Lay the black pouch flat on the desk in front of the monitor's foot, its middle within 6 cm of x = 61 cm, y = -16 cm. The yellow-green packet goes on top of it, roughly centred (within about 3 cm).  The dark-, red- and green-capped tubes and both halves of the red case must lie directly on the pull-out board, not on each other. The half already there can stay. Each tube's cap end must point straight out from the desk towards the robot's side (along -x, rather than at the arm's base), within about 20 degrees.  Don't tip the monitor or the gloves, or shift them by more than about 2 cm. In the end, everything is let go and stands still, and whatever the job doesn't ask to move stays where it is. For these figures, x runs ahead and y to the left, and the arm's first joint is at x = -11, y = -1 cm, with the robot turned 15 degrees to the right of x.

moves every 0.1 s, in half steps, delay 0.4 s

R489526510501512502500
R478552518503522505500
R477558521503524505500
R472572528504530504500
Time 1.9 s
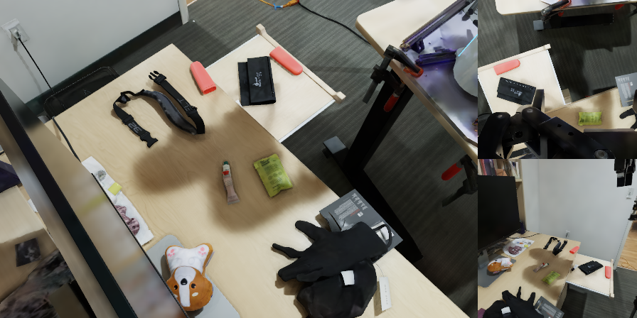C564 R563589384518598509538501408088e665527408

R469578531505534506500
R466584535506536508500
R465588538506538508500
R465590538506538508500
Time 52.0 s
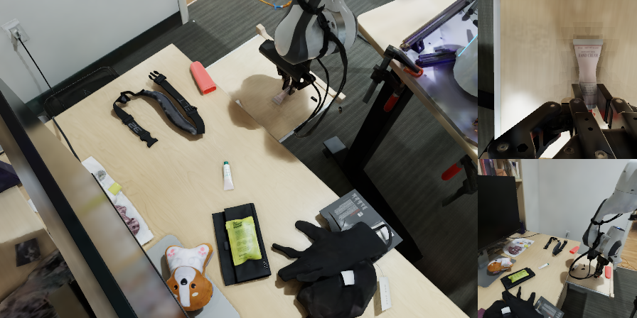C564 R534725413490599490430501571019e582562400

R497504504
R497500504
R499498503
R499496503
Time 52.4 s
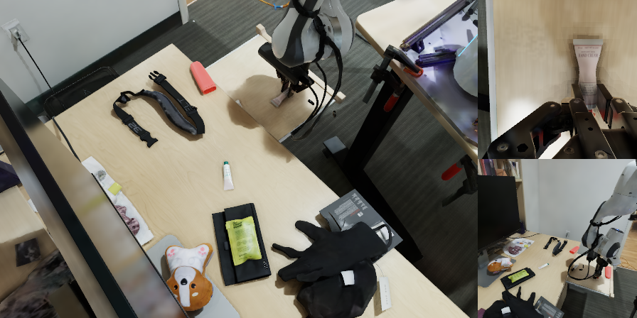C564 R534728413490599490432500573019e580564401

R499496503
hold
hold
hold
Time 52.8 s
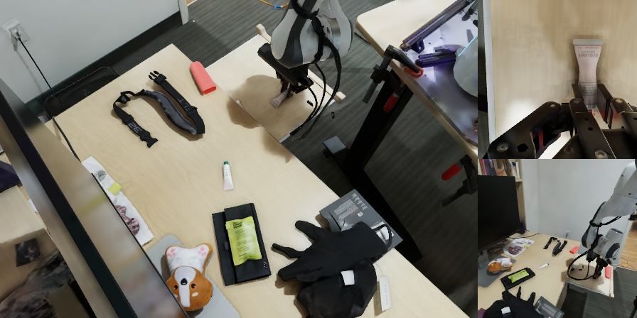C564 R534729413489599490432500573019e580565401

hold
R502498499500500500519
R502498499500500500519
R502498499500500500519
R502498499500500500511
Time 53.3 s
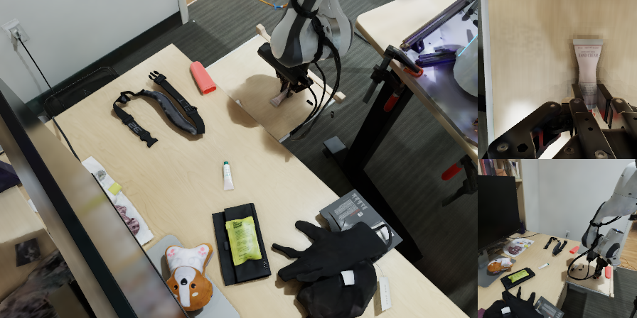C564 R533729413489599490432500573019e580565401

hold
hold
hold
hold
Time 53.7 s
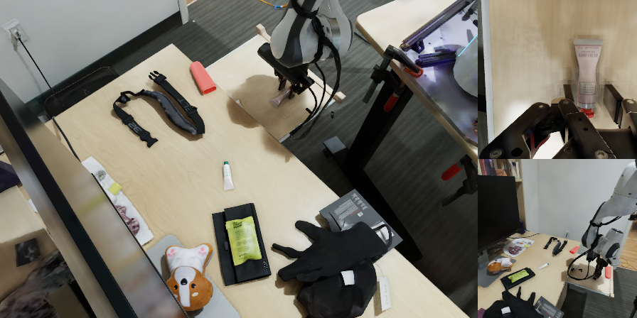C564 R533729413489599490432500573037e580565401

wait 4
R504476503
R506454504
R500414487502484499500
R492382466505470497500
R478370426507462496500
R471370394506460495500
R473398384506464495500
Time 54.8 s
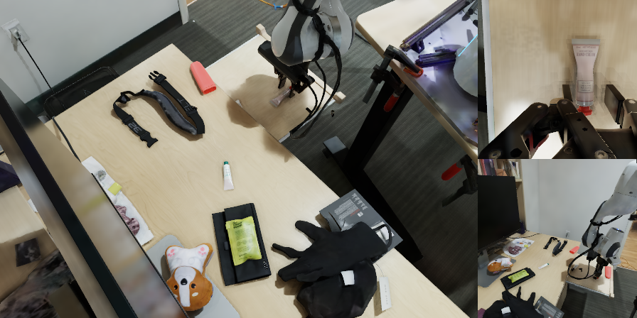C564 R533726414488599491431499573038e582563400

R476426395505468493500
R479450414507470492500
R487472448507480492500
R477482451508482494500
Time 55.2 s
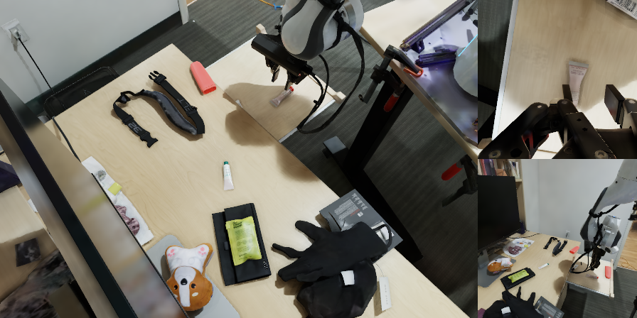C564 R527709405489599492419496558038e590552390

R467486443506480495500
R456486430506476495500
R459490442506482495500
R456496439508482494500
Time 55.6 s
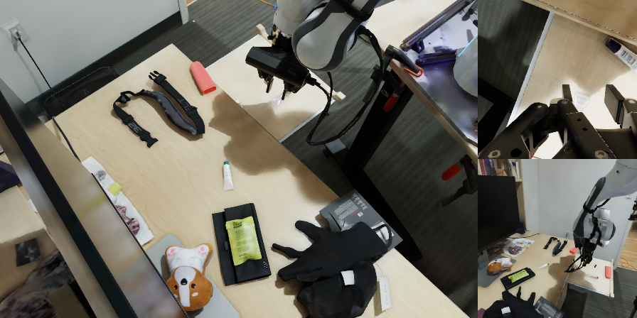C564 R523701391491599493411496544038e597547382

R453504439510480493500
R447510431510478493500
R453514443511482495500
R452516441511482495500
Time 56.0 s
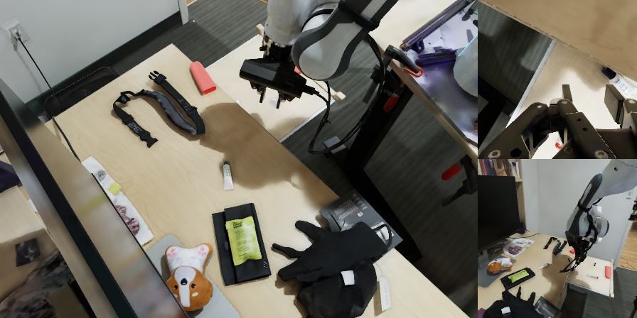C564 R518698381492599492406496534038e598547378

R450518440512480494500
R443516432512476494500
R451514444512482496500
R450514442512480496500
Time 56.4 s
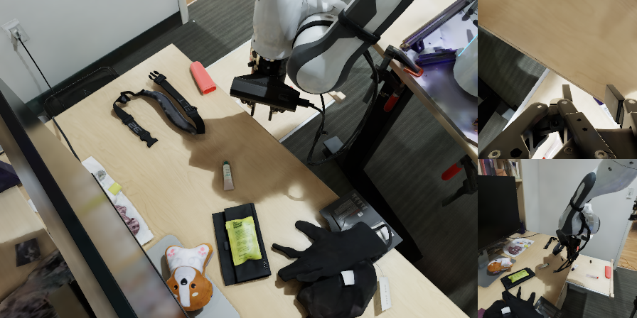C564 R513696371494600492403496523038e597549374

R449516439512478494500
R446514433512476494500
R450516442512480496500
R455518447512482496500
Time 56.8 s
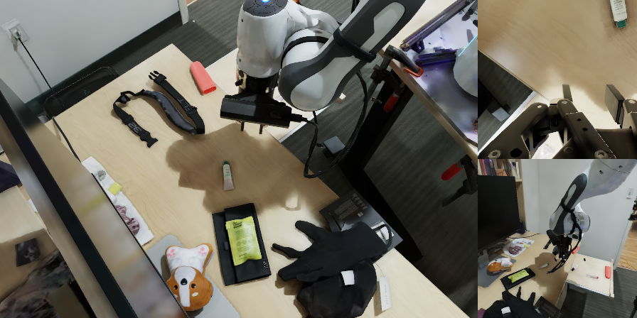C564 R507696361496600493401496512038e595553370

R463520454512484496500
R466518459511486495500
R470518463511486495500
R474518471512488496500
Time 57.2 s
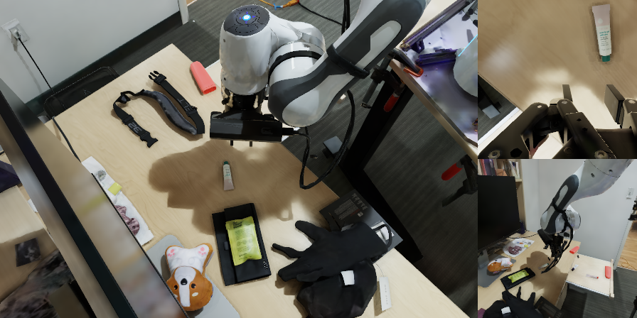C564 R501696351497600494400497501038e593557367

R477518476510490497500
R483518480510490497500
R484516481510492497500
R486516482510490497500
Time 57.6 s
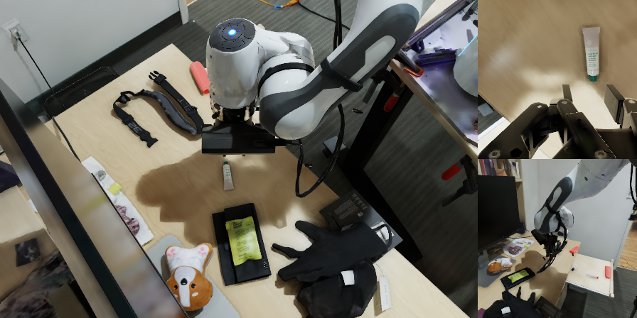C564 R497696345498600495400498495038e591561365

R486514482510490497500
R490516485510492497500
R493516490510494497500
R496516496510496497500
